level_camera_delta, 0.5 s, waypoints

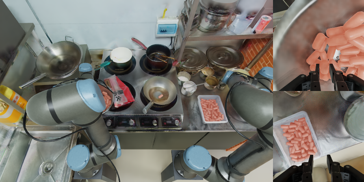R 674 948 523, 0 100 -1, 94 0 -35, 35. L -357 984 549, -13 97 -22, 99 11 -10, 26. Camera 1183, -1 84 55, 100 2 0

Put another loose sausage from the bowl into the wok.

R500500500500500500499 L499509497500500500487
